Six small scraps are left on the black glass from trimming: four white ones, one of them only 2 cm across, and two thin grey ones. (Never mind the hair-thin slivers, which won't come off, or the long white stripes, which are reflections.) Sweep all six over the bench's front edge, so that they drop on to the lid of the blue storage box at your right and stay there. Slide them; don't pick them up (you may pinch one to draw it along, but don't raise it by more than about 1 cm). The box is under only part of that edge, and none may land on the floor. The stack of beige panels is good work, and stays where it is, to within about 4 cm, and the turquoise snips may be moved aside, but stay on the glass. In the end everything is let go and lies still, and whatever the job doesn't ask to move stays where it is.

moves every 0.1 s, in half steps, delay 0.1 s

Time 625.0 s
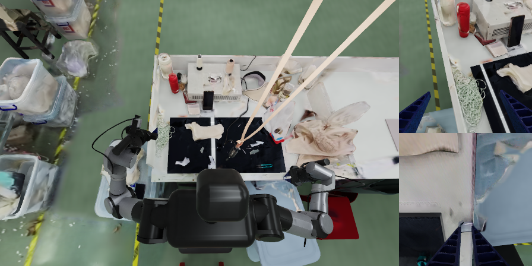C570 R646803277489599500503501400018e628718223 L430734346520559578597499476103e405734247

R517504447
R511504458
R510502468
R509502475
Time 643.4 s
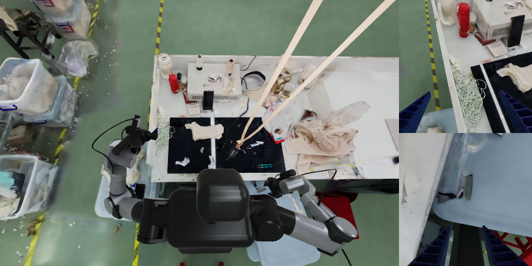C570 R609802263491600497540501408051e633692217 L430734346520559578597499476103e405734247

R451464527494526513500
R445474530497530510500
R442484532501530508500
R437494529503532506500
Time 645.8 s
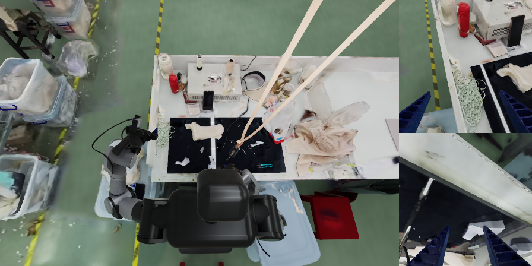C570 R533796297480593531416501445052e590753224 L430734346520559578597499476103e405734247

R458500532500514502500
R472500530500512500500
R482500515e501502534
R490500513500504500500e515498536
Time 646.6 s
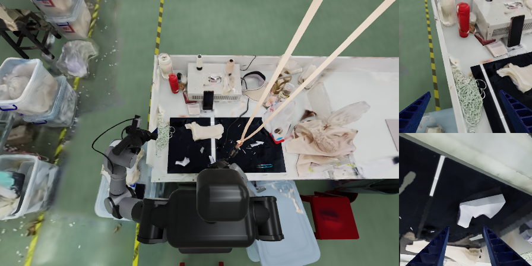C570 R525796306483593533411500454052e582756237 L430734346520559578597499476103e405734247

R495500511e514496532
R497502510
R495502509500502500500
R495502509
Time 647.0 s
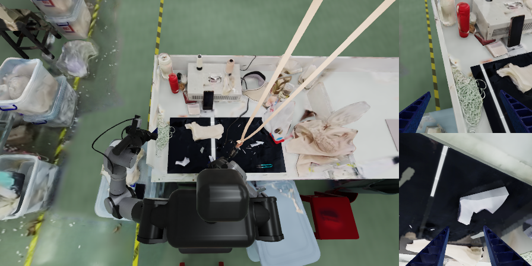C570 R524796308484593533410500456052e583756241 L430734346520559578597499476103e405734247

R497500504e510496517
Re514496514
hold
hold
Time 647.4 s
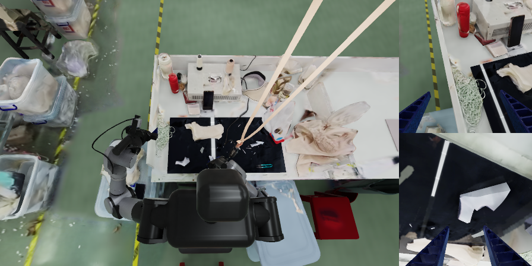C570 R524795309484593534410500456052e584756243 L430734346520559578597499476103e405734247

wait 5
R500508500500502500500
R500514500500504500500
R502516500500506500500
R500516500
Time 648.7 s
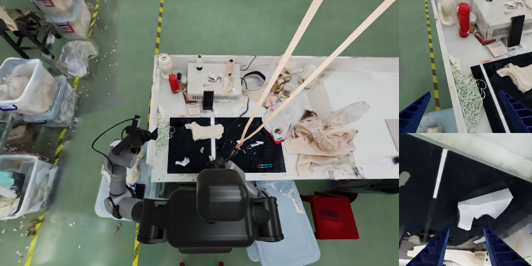C570 R523800309485593534408499460052e585755243 L430734346520559578597499476103e405734247

R502510502
R498510500
R498508500
R500506498500502502460e508498503
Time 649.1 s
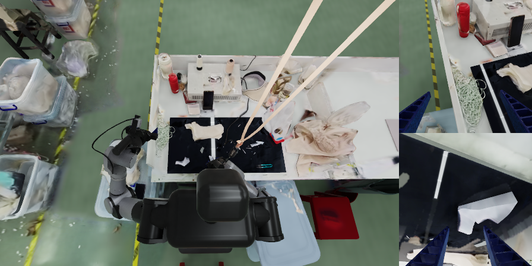C570 R524802310486593534408500461052e586755243 L430734346520559578597499476103e405734247

R500502500500502500460e509496505
R500500500502498500474
R498498500502500500492
R502500500500500500492
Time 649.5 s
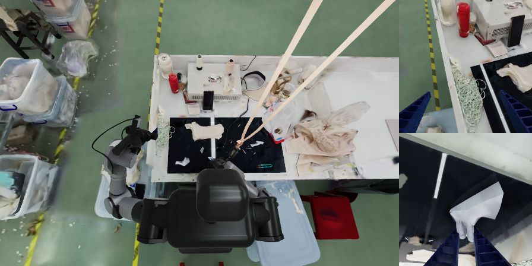C570 R524802309486593535408500461021e587755244 L430734346520559578597499476103e405734247

R498500500500500500492
hold
hold
hold
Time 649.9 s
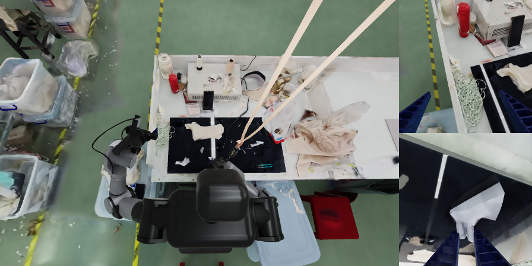C570 R524802309486593535408500461021e587755243 L430734346520559578597499476103e405734247

hold
R505496479500494500490
R513492458500488500490
R525496444498480500490
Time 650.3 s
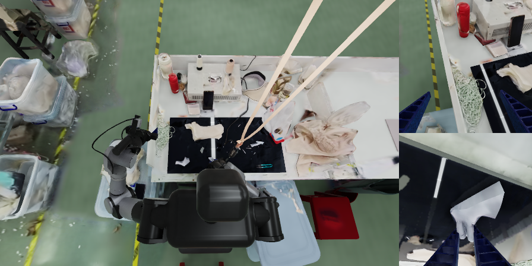C570 R525801306485593534409500458021e591753241 L430734346520559578597499476103e405734247

R530500441498476500490
R549500457500474500490
R561500470500470500490
R571500488500472498490e575448476
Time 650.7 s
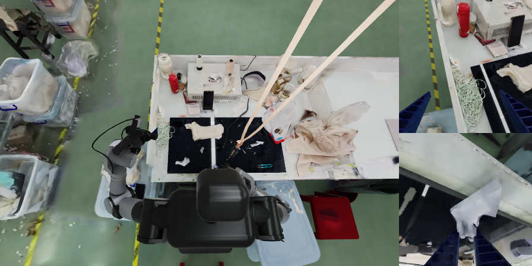C570 R533801296477593529420499440021e605746235 L430734346520559578597499476103e405734247

R570500495500474498490e566446479
R573498500500476498490
R575500500500474498490
R575500502502476498490
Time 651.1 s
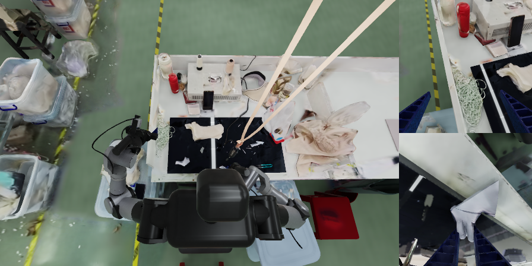C570 R547801295471593523435499424021e620733233 L430734346520559578597499476103e405734247

R575502500502476498490
R572502498500476500490e539430491
R576502498500478498490e531436492
R576502496500482498490
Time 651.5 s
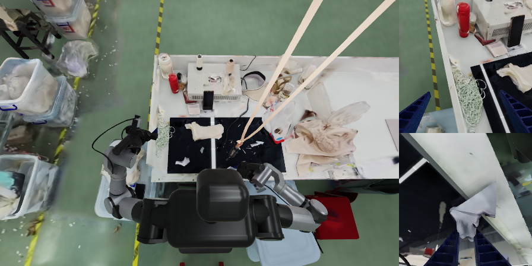C570 R561801294467593518450499413021e629717232 L430734346520559578597499476103e405734247

R574504492500482498490
R573504490500482498490
R573502490500482498490
R573502490500482498490
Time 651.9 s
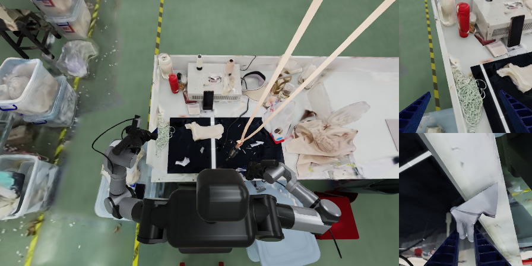C570 R575801292465593513464500407021e634705232 L430734346520559578597499476103e405734247

R573502488500484498490
R573502484500486498490
R570502479500486498490
R564504469500490498490e501486474
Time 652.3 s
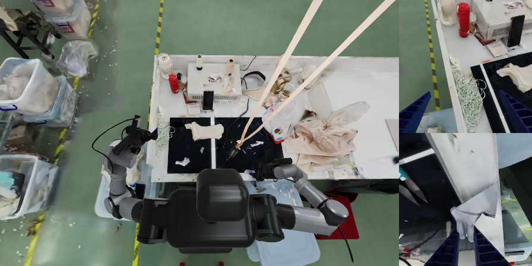C570 R588801289463593509477500403021e635698231 L430734346520559578597499476103e405734247

R562504463500494500490e498488468
R554504454
R552504451498498498490
R548504449
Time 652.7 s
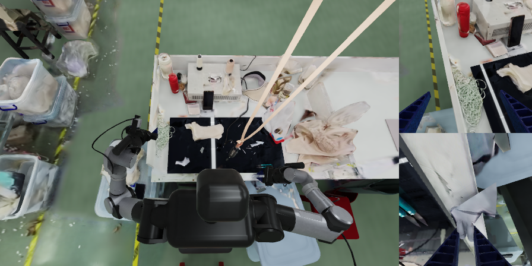C570 R600802280463593507481500402021e635695225 L430734346520559578597499476103e405734247

R548502449
R547504447500500500490
R547506447
R548506449
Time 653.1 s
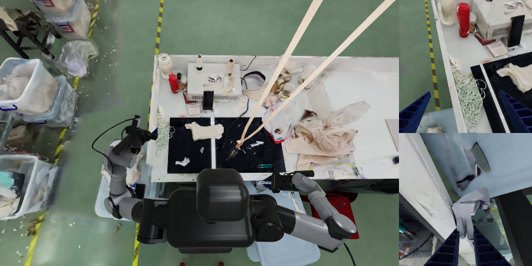C570 R609802270463593507482500402021e633693218 L430734346520559578597499476103e405734247

R548504449498500500490
R544504452
R539504458500500498490
R530502468
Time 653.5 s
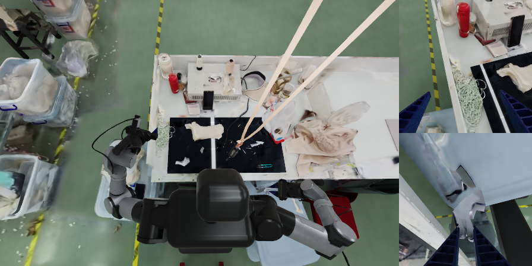C570 R618803260463593506483500401021e632693212 L430734346520559578597499476103e405734247

R523500475
R519502479
R518502481500498500490
R514500486
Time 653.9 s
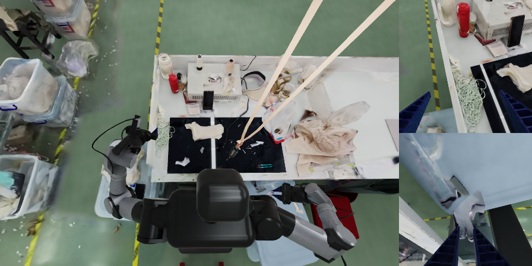C570 R622803256463593506484500401021e631693210 L430734346520559578597499476103e405734247

R511500488
R509500489
R509500489
R509500491
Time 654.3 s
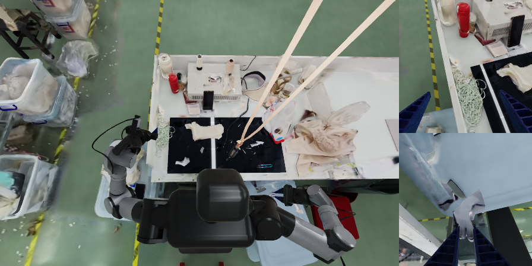C570 R624803254463593506484500401021e630694209 L430734346520559578597499476103e405734247

R505504493500500500532
R502506498500500500532
R500504500500500500522
R500502500500500500505
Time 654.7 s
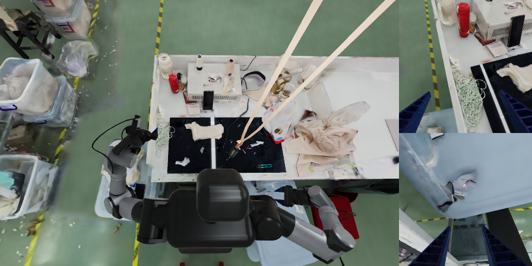C570 R624804253463593506484500401051e630694208 L430734346520559578597499476103e405734247

hold
hold
hold
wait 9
R496488517 L518516496494502503460
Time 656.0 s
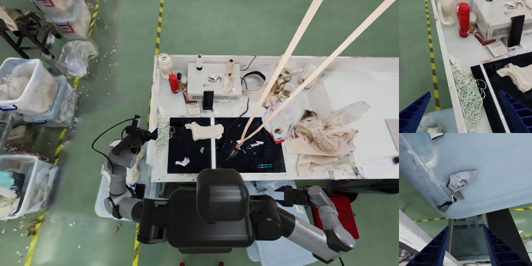C570 R624804253463593506484500401052e630694209 L430734346520559578597499476103e405734248

R493476535500498498500 L537532491489502506460
R491466550501494496500 L551540489485504508460
R489466552501494496500 L555542489483506508471
R487474556499494496500 L557542488483506508484e491478525
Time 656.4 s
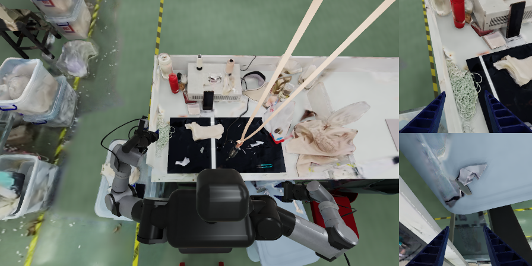C570 R622799262465594506486501401052e632691213 L439742344518568571597500475048e405733251

R486482558499494496500 L557542486485504510494e490474528
R484490563501494496500 L555544487485506510500
R486496562499494496500 L557546486483506508500
R486496564499494496500 L555544489483504508500
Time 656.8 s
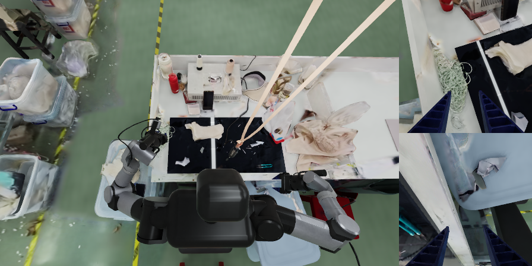C570 R619796274468594504489501401052e634689222 L450751341515577562596504472043e405730258

R486496564501494496500 L555544489483506508500e504474546
R486498562501494496500 L555544489483506506500e502468546
R486498562499494496500 L551546487483506508500
R486496564499494494500 L553546487481504509500
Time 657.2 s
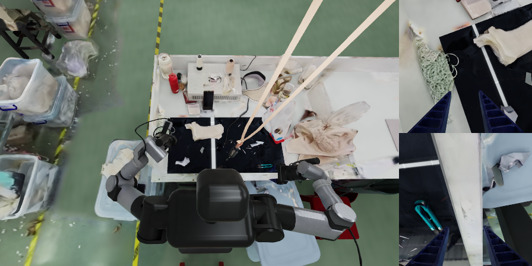C570 R617796287470595503493501400052e636692232 L461761339513585551595505468042e408727268

R487496566501494494500 L555546489481504507500e529486551
R484498565501494496500 L553544489483506506500e524478547
R484498563 L549544487483506508500
R484496565500496498500 L553546487483504506500
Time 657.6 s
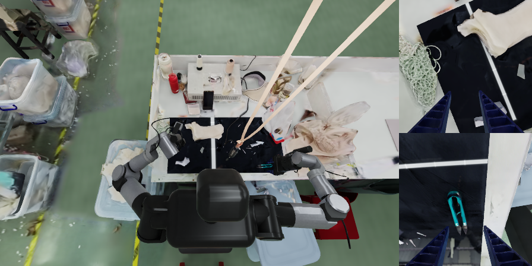C570 R614796300474596502497501400052e635698242 L472770336510591539593505464042e415725277

R487496566499494496500 L553546489483504506500e542488543
R485496567501496496500 L551546489483504506500e540480545
R484496565501496496500 L549544491483506508500
R484498563499496496500 L553546487483506506500
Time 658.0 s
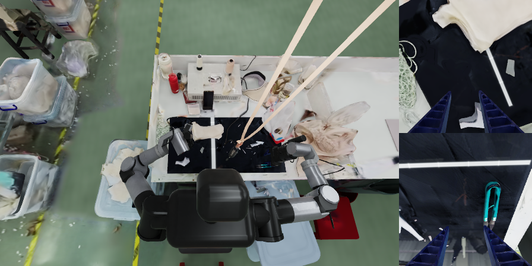C570 R611796313477597501501501400052e631706252 L483780334507596527592504460042e425724285

R485496567499496496500 L553544487483504506500
R486496564499496496500 L551546487483504506500e555484535
R486496564499496496500 L551544487483506506500e555478535
R491498538 L524526497491502505500
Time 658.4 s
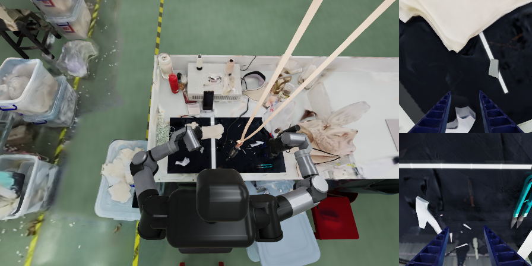C570 R608795326480598499504500400052e626710263 L494789331504599515590502456042e436724291

R492498533500498500500 L526522495490502503500
R495500535500496498500 L531528494488502504500
R491496540 L533528492488504504500e543488516
R497498521 L516516498494502503500e520482513
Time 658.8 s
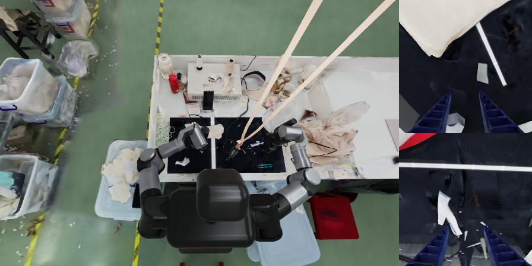C570 R607795333481598500507501400052e621712271 L501794329503600507589500455042e444723294

R498500516500500498500 L510512501496502503500
R496500519 L516514496494502503500
R492498519500498498500 L518514496
R498498514 L514510498496500501500
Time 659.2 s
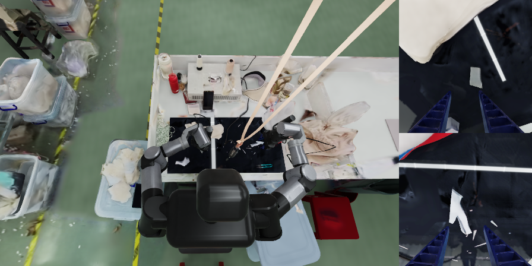C570 R606795337482598499507501400052e618712275 L503796328501600504588501453042e449722295

R498498512 L510510499e515488508
R499500510 L510508499496500501500e513486508
R497500508 L504506501
R499500508498498500500 L508508499498502502500
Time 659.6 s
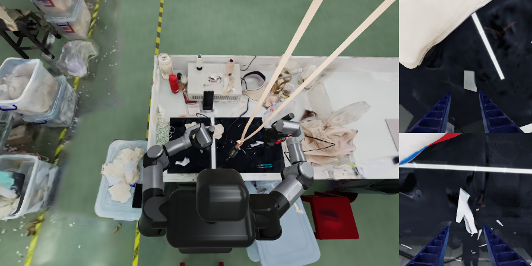C570 R605795340482598499507501400052e616712278 L505798328501600501589500454042e452721296

R497500510 L510508499496502503500
R499498506 L506504499
hold
hold
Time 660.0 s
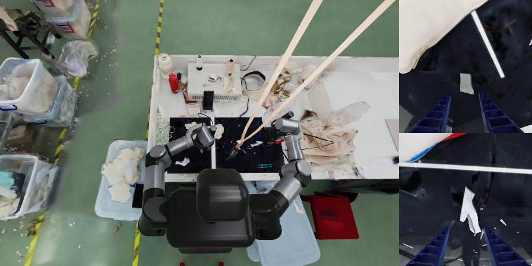C570 R605795341482598498509500400052e614712280 L506799328500600500588500453042e454721296

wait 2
R502504498 L500502500
R504508497 L502504500
R506512497 L502506500
R502512498 L502504502
R501512496 L502506502
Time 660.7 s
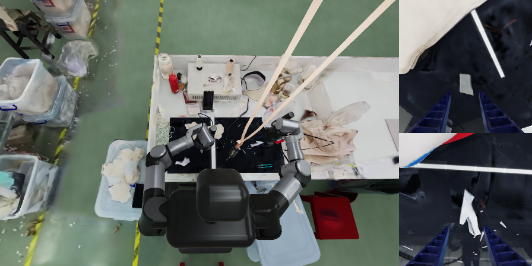C570 R606796341482598499508500400052e614713280 L506800328500600500588500453042e455721296

R501514496 L502506500
R503514496 L502506500e499492504
R502512498 L502506500e499492504
R502512498 L497504504
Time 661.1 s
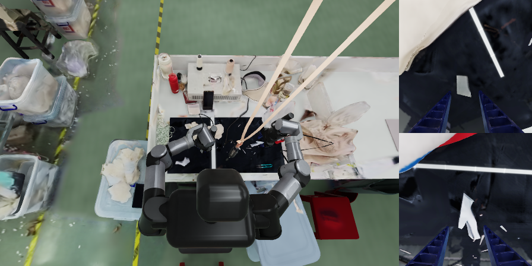C570 R606798340482598498508500400052e613714281 L507801327500600499588500452042e455720297

R498514498 L496504503
R498514500 L498506502
R500510498 L498506502
R500508500 L498506500
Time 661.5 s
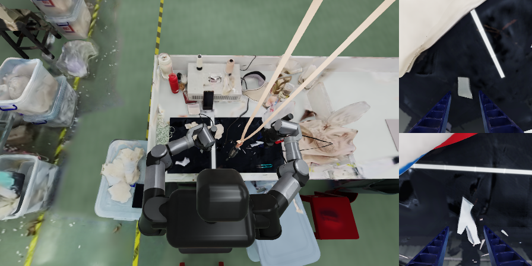C570 R606800340482598498508500400052e612714281 L507801328500600500588500453042e455720297

R500508500 L500508500
R498508500 L500510500
R498508500 L500510500
R498510500 L500510500
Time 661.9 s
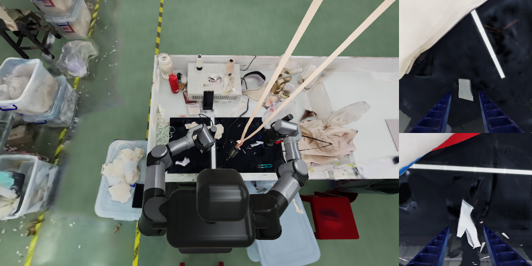C570 R606802340482598498508500400052e612715281 L507803328500600500588500453042e455720296

R500500500 L500500500
R500500500
hold
hold
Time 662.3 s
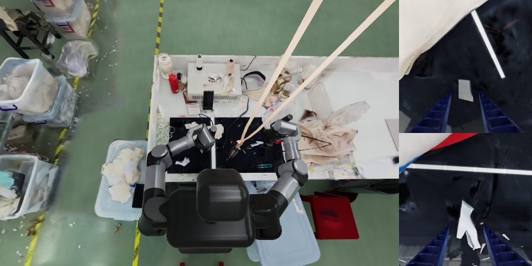C570 R606802340482598498508500400052e612715281 L507803328500600500588500453042e455720296

R500502500500500500462 L500502500500500500469
R500502500500500500462 L500502500500500500469
R498500500500500500476 L500502500500500500481
R498500500500500500494 L500502500500500500493
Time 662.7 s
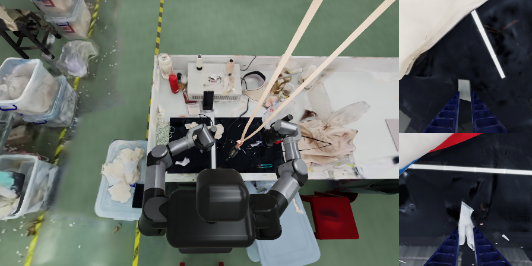C570 R606802340482598498508500400021e612715281 L507803328500600500588500453018e455720296

R500500500500500500494 L500502500500500500493
R500500500500500500494 L500502500500500500493
R500500500500500500504
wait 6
R518496487 L505496491500496500490
R537492475 L510492485500490500490
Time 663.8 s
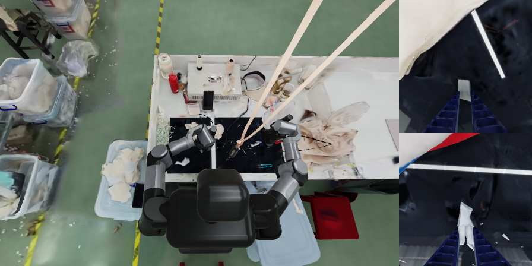C570 R607802340482598498509500400020e613715280 L507802327500600500589500454018e455721296

R554494463 L513492480500486500504
R555498458 L514496482500480500500
R557500458 L515498480500478500490
R557500458 L517498480500480500490
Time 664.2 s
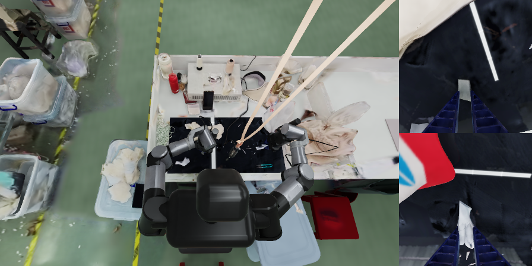C570 R618801331482598498509500400020e618714274 L509802323499600500595501468018e455722296

R557500460 L517498478500480498504
R559500458 L515496480500478498500
R557498458 L513496480500478500490e500496502
R559498456 L515498480502480500490e503494504
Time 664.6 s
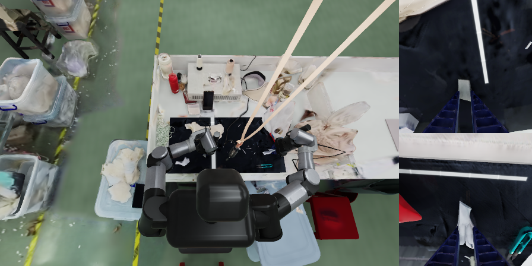C570 R629801323482598498509500400020e623712269 L513802319500600499599500485018e455723295

R554500452 L514498482502480500504
R550500449 L514498482500478500500
R543500444 L513498480500478500490
R536500441 L517496480500480500490
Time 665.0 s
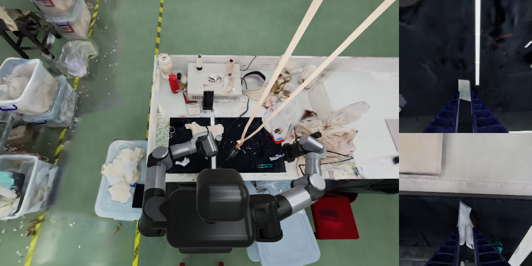C570 R639801313482598498509500400020e627710261 L515802315500600500600500502018e456723295

R530500435 L515498480500480500504
R525500434 L517498480500480500500e503494504
R517500431 L515498480500478500490e503492504
R511500428 L514496484502480500490
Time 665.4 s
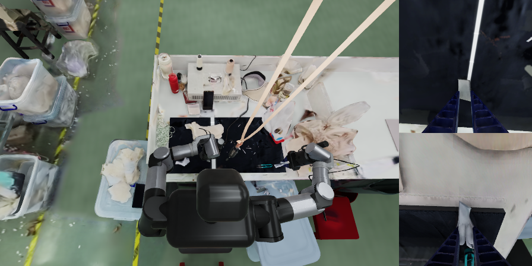C570 R644801300482598499508500400020e632707250 L518802311500600499598501518018e457724294

R506502427 L514498482502480500504
R506502427e512478438 L515498478500478500500
R504502425e508478440 L515498478500478500490
R504502425 L515496480500480500490e504494503
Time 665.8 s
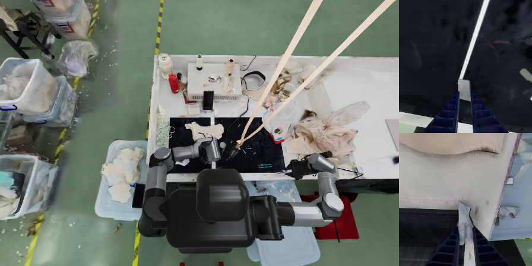C570 R645802285482598499508500400020e635701238 L520802307499600500594501535018e458725294

R505500429 L515496478500480498504e503492506
R505500429 L514498482502480500500
R503502429 L512500482502478500490
R505504431 L515498478500480500490
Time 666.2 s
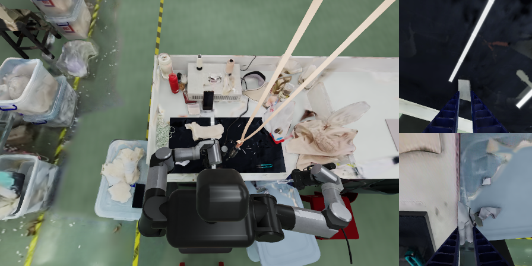C570 R646803271482598499508500400020e635696228 L523802303500600500586500551018e459725294

R503504435 L513498480500482500504
R502502443 L514498484500484500500e507490505
R500502456 L510498487500486500490e505486509
R499502466 L507496493502490500490
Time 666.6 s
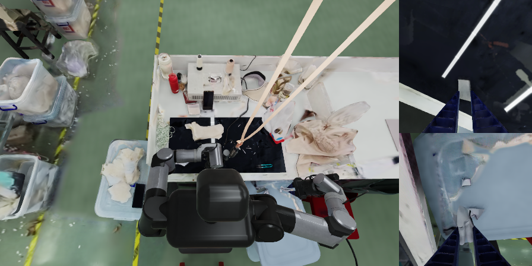C570 R647803259483598498509500400020e634692222 L526802299500600499579501561018e460726294

R500502472 L505498493500492500504
R501502476 L503498496500494500500
R500500482 L503498496500494500490
R498500486 L505498495e503488508
